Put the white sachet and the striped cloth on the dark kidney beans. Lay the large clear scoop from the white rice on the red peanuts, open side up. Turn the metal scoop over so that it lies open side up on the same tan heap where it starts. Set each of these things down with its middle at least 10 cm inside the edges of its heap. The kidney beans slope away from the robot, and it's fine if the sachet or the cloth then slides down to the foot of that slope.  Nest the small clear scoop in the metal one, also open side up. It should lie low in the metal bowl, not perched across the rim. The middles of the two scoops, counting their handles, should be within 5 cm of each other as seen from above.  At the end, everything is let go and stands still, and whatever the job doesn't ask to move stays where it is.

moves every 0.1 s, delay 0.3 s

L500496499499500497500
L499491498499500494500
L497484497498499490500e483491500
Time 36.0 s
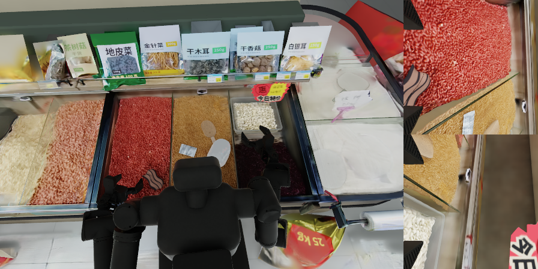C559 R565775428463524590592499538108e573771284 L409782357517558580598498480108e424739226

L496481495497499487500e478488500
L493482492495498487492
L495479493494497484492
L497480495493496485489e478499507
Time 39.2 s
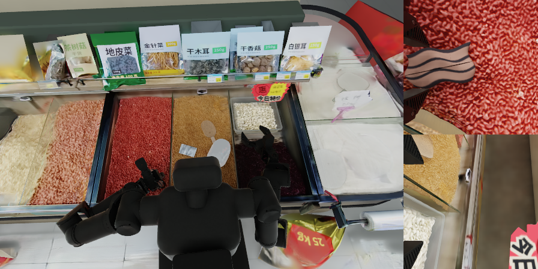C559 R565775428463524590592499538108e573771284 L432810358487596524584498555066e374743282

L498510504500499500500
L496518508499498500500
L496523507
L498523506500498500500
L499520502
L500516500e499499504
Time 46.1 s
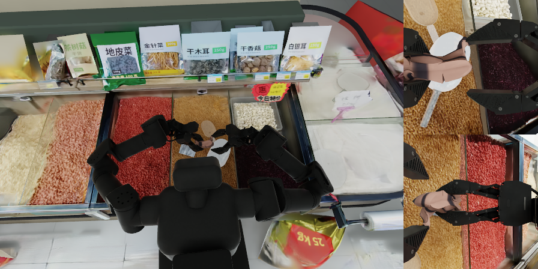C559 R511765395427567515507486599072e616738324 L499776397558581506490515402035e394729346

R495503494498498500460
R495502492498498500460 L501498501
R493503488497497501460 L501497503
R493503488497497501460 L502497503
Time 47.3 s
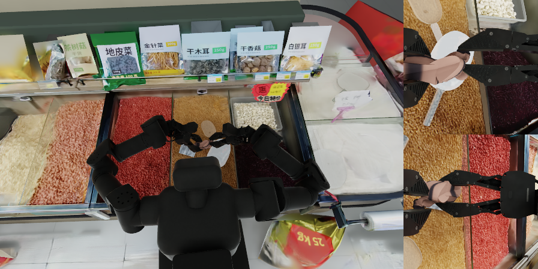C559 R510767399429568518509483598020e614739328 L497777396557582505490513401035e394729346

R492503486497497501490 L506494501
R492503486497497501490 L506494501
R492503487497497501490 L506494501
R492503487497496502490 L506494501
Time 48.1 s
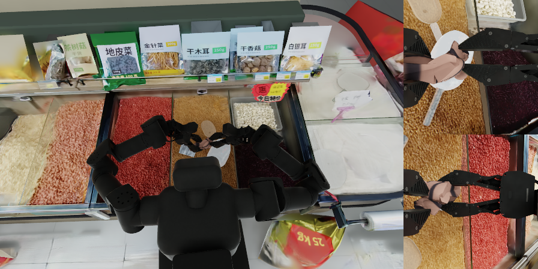C559 R510767398428568518509483598021e614739327 L498777396557582505490513401034e394729346

R509490494500499500540 L501497501
R509491499500500500539 L499501500
R506494499500500500537 L498502500
R504496500500500500524 L498502500
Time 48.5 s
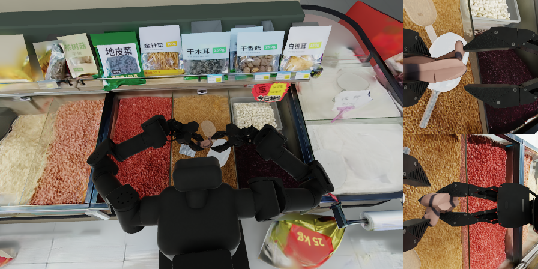C559 R512763394427567514506486599056e617737325 L499775397559581506489515402033e394729346

R501498499500500500511 L498502500
L498502500
L499502500
L499501500
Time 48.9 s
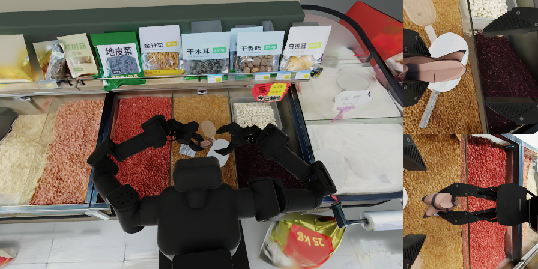C559 R514761394427567514506486599095e618735324 L499775397559581506489516402033e394729346

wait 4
R494504501
R489508503
R483513504
R481515505
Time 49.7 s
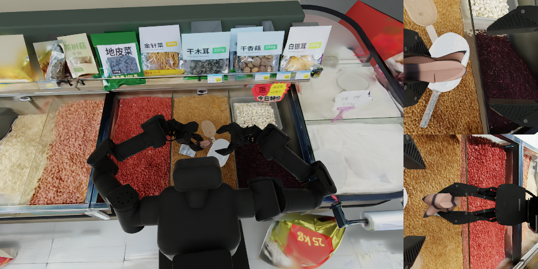C559 R514761394428567514506486599098e617736324 L499775397559581506489515402033e394729346

R483513503500499500490
R487510502500500500490
R492506502500500500484
R495504501500500500488
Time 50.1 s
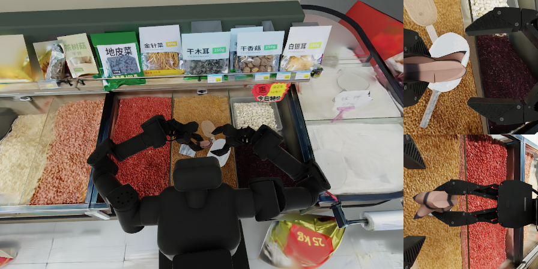C559 R508766395428567514506486599097e614739328 L499775397559581506489515402033e394729346

R498501502500500500460
R499500501500500500460
R500500501500500500460
R499500500500500500460
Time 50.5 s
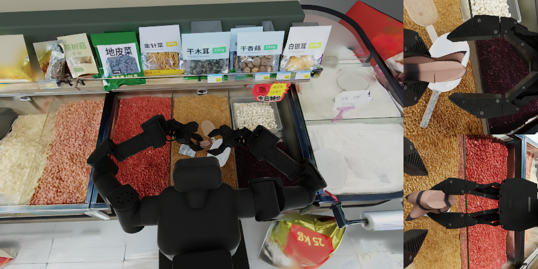C559 R505769396428568514506486599078e612741329 L499775397559581506489515402033e394729346

R499500499500499500460
R499500500500499500467
R499500500500500500473
R499499500501500500473
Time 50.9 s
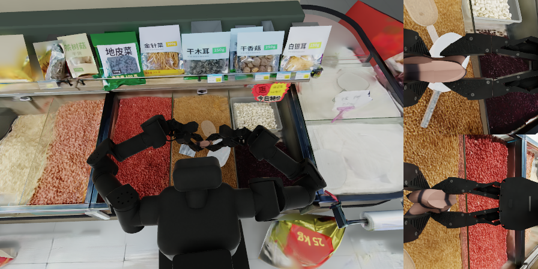C559 R505769396428568514506486599031e612741329 L499775397558581506490515402033e394729346

R500499500500500501473
hold
hold
hold
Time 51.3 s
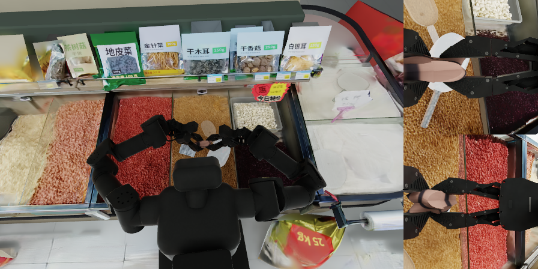C559 R505769396428568514506486599027e612741330 L499776397558581506490515402033e394729346

hold
L501500499500500500534
L501500499500500500534
L500500500500500500530
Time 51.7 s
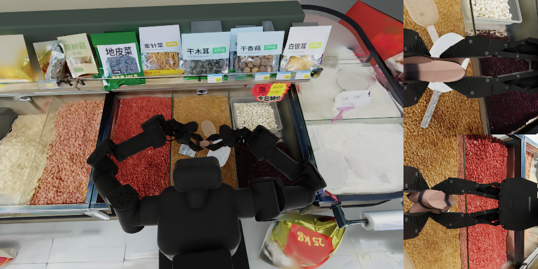C559 R505769396427567514506486599027e612741329 L499775397558581506490515402033e394729346

L497501503500499501513
L494496502
L491490501
R509503501499503499490 L487483500
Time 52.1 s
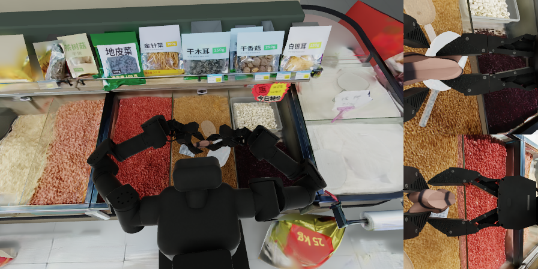C559 R505769396427567514506486599027e612741329 L500775396559581506489515402064e394729346

R517504501498506499490 L484479500
R529506501497510500490 L483478500501499499500
R536508500496512500490 L483478500
R547512499495516499490 L486484500501498500500
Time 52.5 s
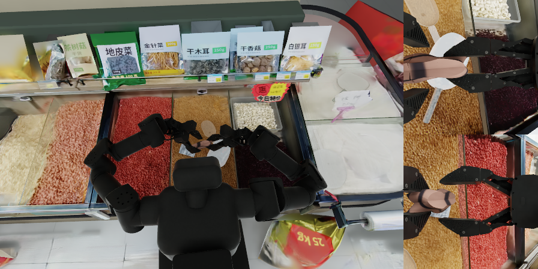C559 R507769396428567515509487599027e613741327 L496771396558581505489514402065e392727345

R553513498494518499490 L490489501502497500500
R558516497493520500490 L495495501
R560518496493521501490 L497498501
R562520494493522501490
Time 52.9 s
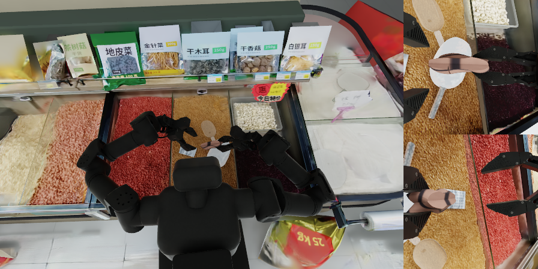C559 R522772396431568525527493596027e617740315 L490764395559581507491515402065e387724343

R563520494493522501490
R562521493494522501490
R563522493494523501490
R561523491494522501490
